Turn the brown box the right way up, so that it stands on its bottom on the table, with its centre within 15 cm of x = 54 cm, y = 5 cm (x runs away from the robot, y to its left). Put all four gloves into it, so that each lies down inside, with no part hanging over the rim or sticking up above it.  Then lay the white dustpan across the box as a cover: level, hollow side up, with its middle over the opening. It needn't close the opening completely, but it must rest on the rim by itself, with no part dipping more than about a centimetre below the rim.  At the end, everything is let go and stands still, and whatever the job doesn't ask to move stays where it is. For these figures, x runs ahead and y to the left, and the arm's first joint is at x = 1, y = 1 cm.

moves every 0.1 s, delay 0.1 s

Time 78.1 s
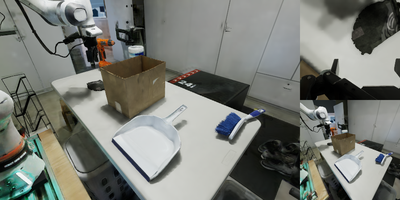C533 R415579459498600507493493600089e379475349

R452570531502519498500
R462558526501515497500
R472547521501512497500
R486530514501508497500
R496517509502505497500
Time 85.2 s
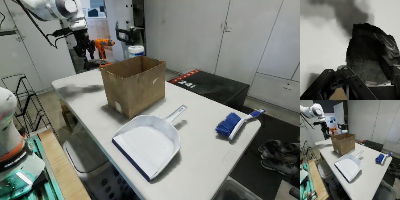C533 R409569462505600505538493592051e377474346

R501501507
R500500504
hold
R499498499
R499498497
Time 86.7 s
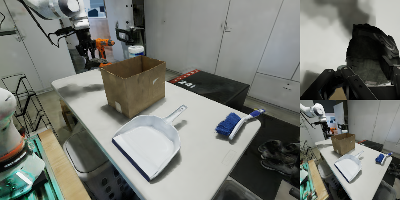C533 R411568463504600505530494595051e378475347

R558446469498455500490
R562441468498451501490
R563445468498452501490
R563452469498454501490
R567467469498461500490
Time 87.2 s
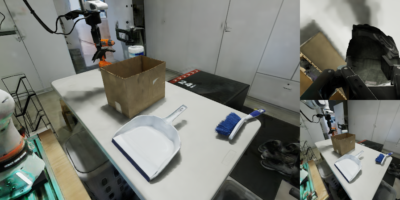C533 R433548449501600503475497597051e380474340

R571480469498467500490
R575493467498473500490
R579501467497478500490
R582507467497481500490
R583510468497482500490
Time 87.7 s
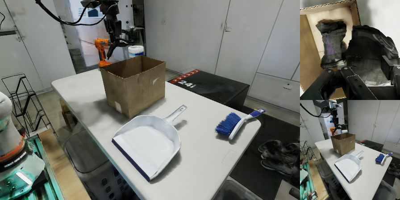C533 R459540433500600503441498580051e383474339

R570523476498485499490
R557534484498488499490
R536555497498492499490
R521571507499496498490
R511583511500498498490
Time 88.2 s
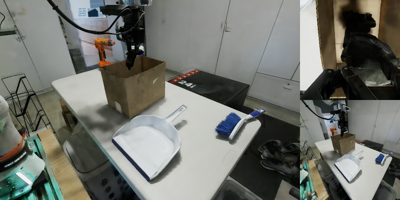C533 R479550422498600500429498570051e389476345

R505589509
R503583507
R502575506
R503560505
R504549505501499497490
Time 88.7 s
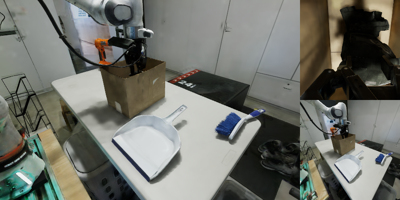C533 R480579424498600499428499570051e392478351

R505531504501499497530
R506518504501499497530
R506510503501499498530
R506506503501499498523
R506506504502499498514
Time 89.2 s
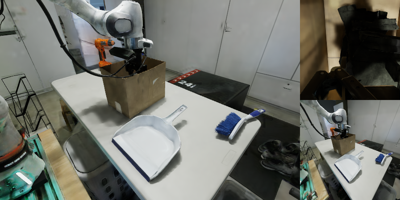C533 R479587424498600499428499569070e393479354

R506506504501499498506
R505506503
R504505502
R503503501
R502501500
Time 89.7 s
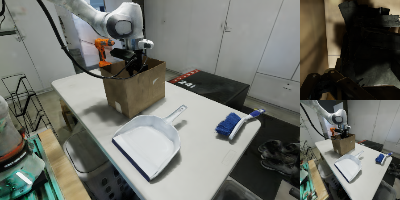C533 R480589425499600500428500569080e394479355

hold
hold
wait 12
R499488500
R499477500
R498451499
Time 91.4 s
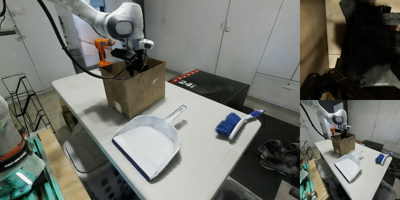C533 R481588425500600500427500569080e394479355

R497429498
R498416494499498500500
R500413489498496500500
R505430478497486502475
R511448468497477504475
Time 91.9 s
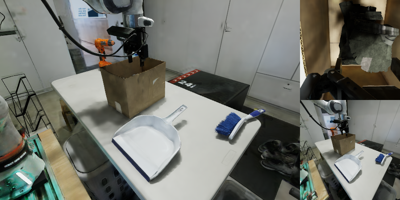C533 R481563426498600503425497566079e391477348

R519473455496464506478
R524491448496456508487
R525501445496450510500
R525505446497448512500
R527513450497449512500
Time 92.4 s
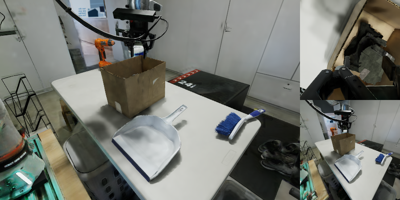C533 R486551408490599498403491523056e392476345

R528519453498450512500
R530536457498455511500
R531550459497460510500
R532565460497464509500
R534575461497467507500
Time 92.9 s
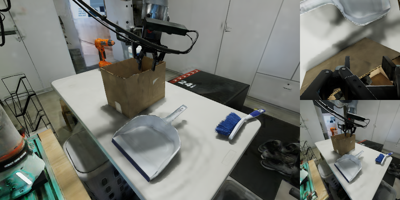C533 R495560389480597489409478465056e399479349

R536580461497468506500
R535583460498469506500
R529569466498474504500
R524555473498479503500
R515533485498487501500
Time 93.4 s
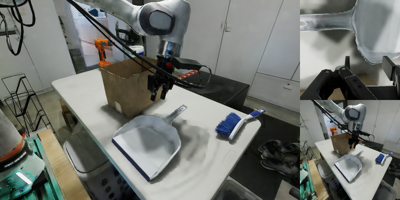C533 R506587375477595480431470435056e410486356

R509516494498493500500
R505505499499496499500
R505500500499498498500
R505500500499498498500
R505500499
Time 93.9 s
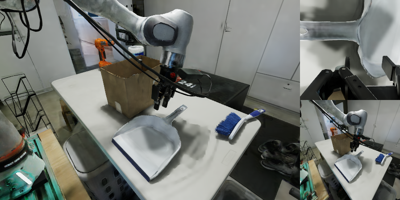C533 R508593373477595478437468429056e413488358

R504500499
R502500498
R501500498
hold
hold
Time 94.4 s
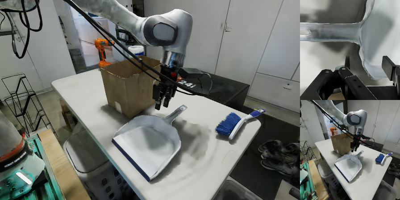C533 R509593373479595477437469429056e413488358

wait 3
R492508502500499500500
R484515504
R483522502
R482525499500499500500
R485525495
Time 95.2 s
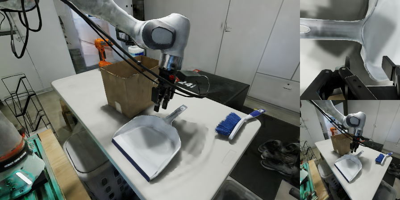C533 R507597373479595477439469428056e413488358

R487525493
R488523493
R489522494
R491520495
R492519495
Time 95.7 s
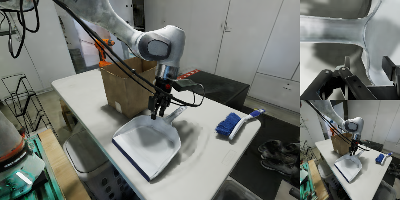C533 R504605371480595476439469427056e413488358

R494514496500501500460
R496510497499501500460
R497506498499501500460
R498505499500501500460
R499504499500501500465
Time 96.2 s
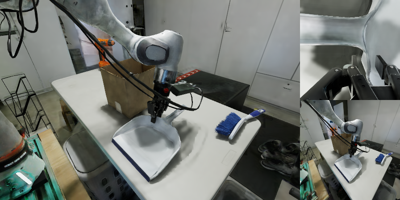C533 R503608371480595476439469427031e413488358

R498504499500501500474
R498504499499501500483
R499503499500501500492
R499503499500501500493
R499503499500501500493
R499503499
R499503500
R499503500
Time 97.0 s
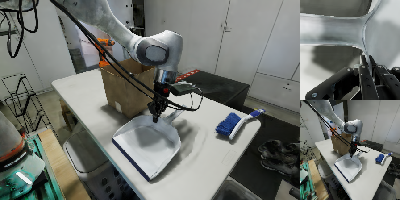C533 R503609370480595476439469427007e413488358

R499503500
R499503500
R499503500
R499503501
R499503501
R499503501
R499503501
R499503501
R499503501
R499503501
R499503501
R499503501
R499503501
R499503501
R499495501
R499487501
R499467501
R499447501
R498423501
R498404501
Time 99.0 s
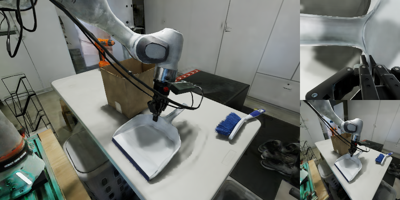C533 R503605370480595477438469428007e412487357

R498393499
R498389498
R497390496
R498393496
R497402502497500501493
